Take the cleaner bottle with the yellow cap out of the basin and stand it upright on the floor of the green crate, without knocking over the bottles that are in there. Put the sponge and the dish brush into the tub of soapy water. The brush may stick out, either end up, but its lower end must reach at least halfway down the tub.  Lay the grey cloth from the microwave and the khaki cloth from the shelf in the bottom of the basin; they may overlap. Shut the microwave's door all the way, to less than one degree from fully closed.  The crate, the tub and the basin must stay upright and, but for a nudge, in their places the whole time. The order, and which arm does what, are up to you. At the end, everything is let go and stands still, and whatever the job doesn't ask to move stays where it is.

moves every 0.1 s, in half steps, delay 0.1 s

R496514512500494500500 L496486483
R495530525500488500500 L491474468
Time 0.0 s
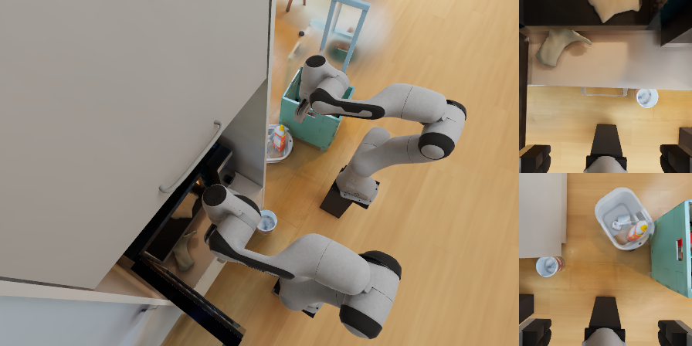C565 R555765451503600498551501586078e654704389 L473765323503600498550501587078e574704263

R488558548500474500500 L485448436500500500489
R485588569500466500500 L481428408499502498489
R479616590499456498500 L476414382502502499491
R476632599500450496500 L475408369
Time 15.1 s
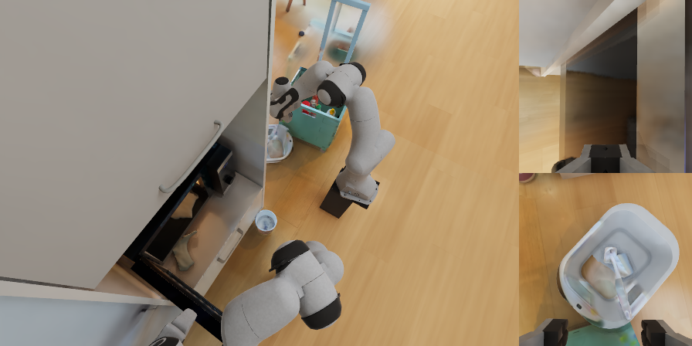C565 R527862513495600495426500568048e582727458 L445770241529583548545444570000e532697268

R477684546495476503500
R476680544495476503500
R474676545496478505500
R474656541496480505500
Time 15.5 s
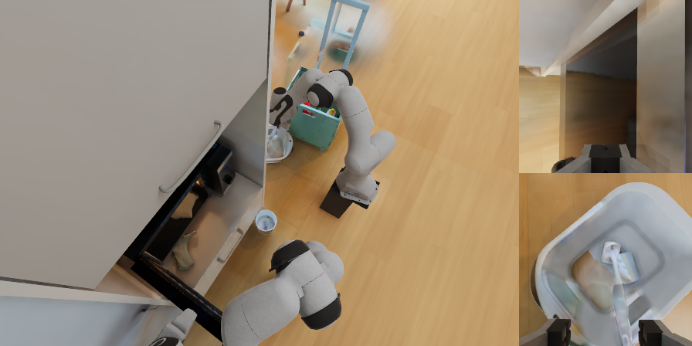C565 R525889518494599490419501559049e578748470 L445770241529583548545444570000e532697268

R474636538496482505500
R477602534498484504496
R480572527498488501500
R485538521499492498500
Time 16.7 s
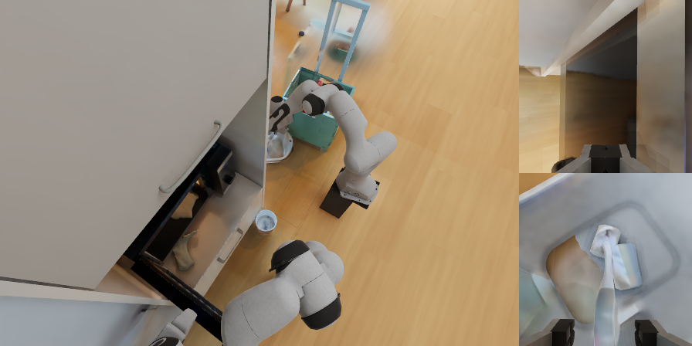C565 R522910523493599488413500550044e577771476 L445770241529583548545444570000e532697268

hold
hold
hold
hold
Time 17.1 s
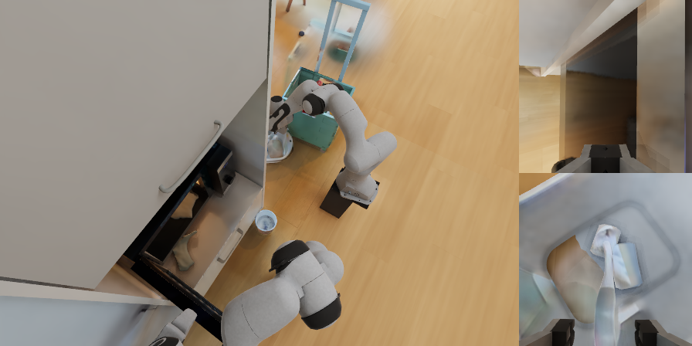C565 R522910523493599488414500551044e577771476 L445770241529583548545444570000e532697268

hold
R500518500
R500536500
R500560500
R499578503
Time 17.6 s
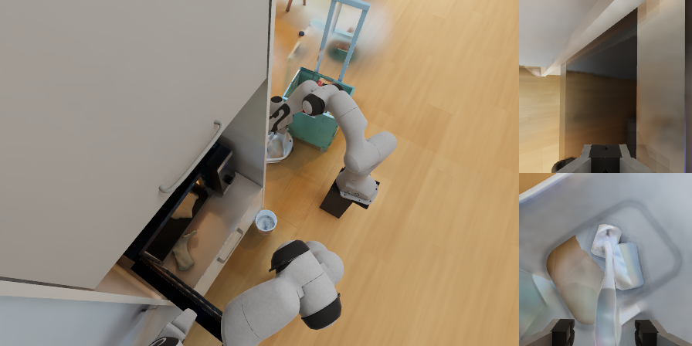C565 R522912523493599488414501551044e577774476 L445770241529583548545444570000e532697268

R498588504
R495590508
R494576509
R491560508
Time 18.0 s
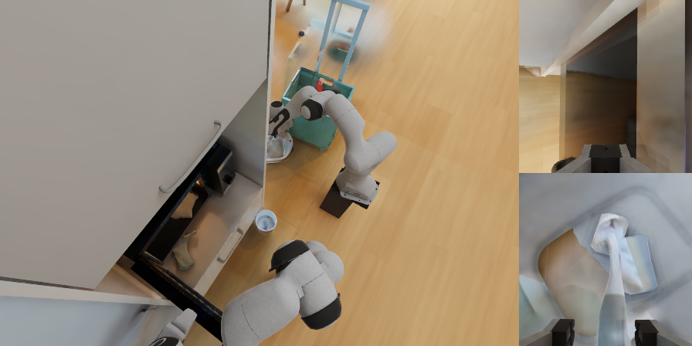C565 R523924522494599487414501552044e577783476 L445770241529583548545444570000e532697268

R489536509
R488518508
R490506507500496500460
R492500505500496500460
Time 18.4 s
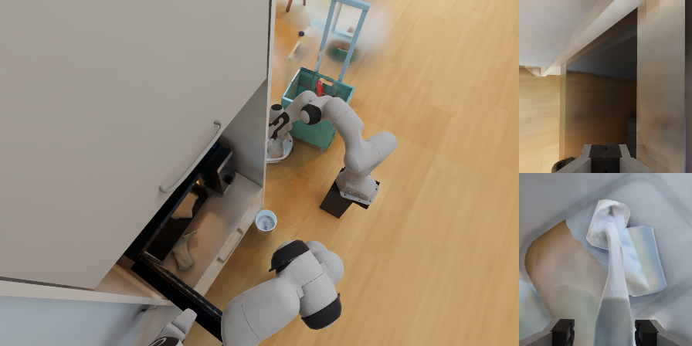C565 R523928523493599487415501552028e577789475 L445770241529583548545444570000e532697268

R492500503500496500472
R494502502502496499476
R497504499502496499476
R499504498502498499476
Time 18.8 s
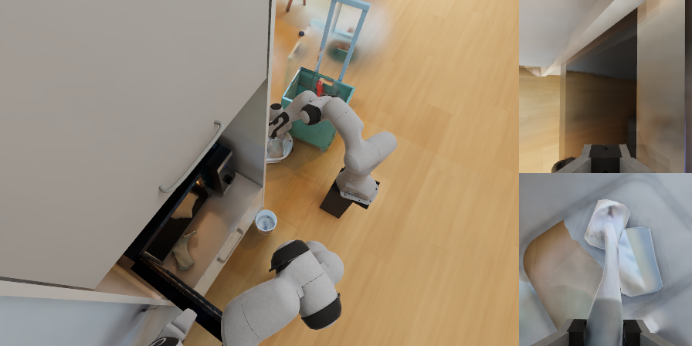C565 R522928523493599487414501551024e577790475 L445770241529583548545444570000e532697268

R505482497
R510458493
R519414485502506496490
R527374475503512493490
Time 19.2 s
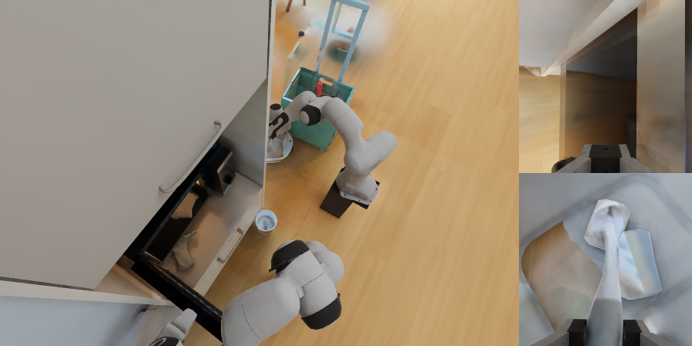C565 R521927523493599488414500551024e576786475 L445770241529583548545444570000e532697268

R535328463505532485490
R543296453504548476490
R551288431506558472490
R557292411505562471490
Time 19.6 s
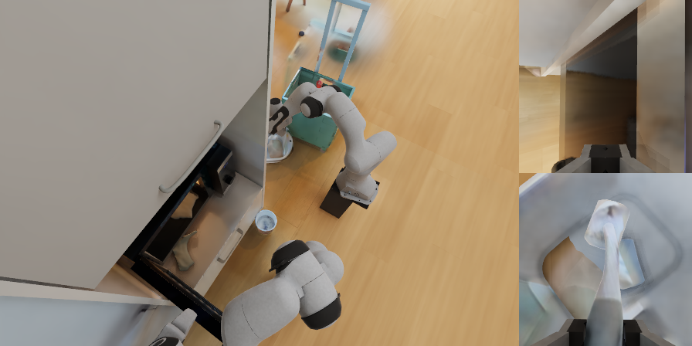C565 R521905521498600492424504565024e574766472 L445770241529583548545444570000e532697268

R565324379504564473490
R573354355506564477490
R579394328507562481490
R582422309509562485490
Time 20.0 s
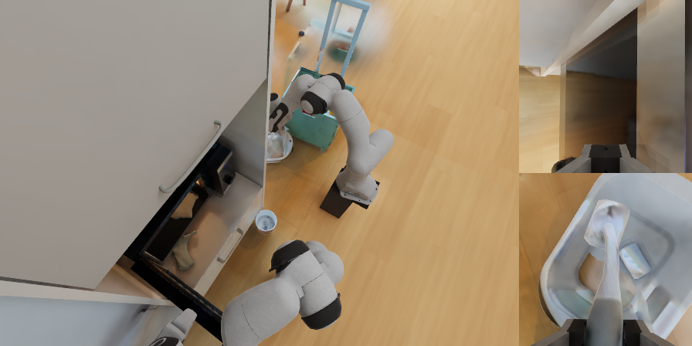C565 R525883505509599494446510584024e569742458 L445770241529583548545444570000e532697268

R582438299511560488490
R583444296514560489490
R582444299514558489490
R583440304515558490490
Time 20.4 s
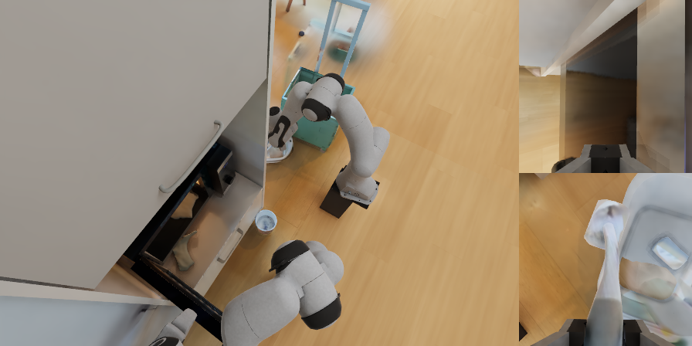C565 R532879475515599496471509595024e566729441 L445770241529583548545444570000e532697268

R580438308513558491490
R580436310515560493490
R579438313515560493490
R580438318515558493490
